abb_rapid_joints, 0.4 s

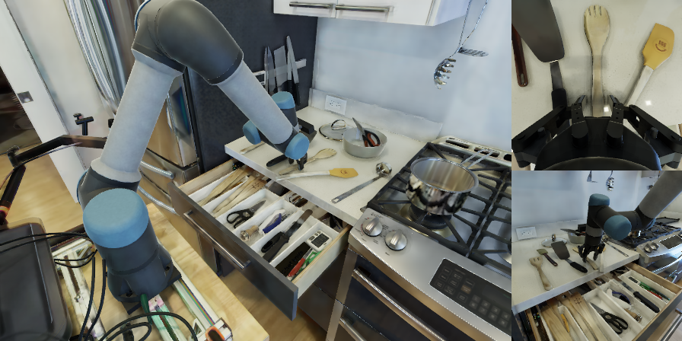R joints -187 -55 107 -158 -91 2, 657 52 24, 27 -5 -96, -16 -99 0, 48. Camera -68 -505 632, 55 60 -58, 72 -69 -3
MoveAbsJ [-186.9,-55.1,107.5,-158.3,-90.8,2.3], vmax, fine, tool0;
g_MoveTo 48.4;

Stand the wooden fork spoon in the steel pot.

MoveAbsJ [-186.9,-55.0,107.3,-158.3,-90.8,2.3], vmax, fine, tool0;
g_MoveTo 0.4;
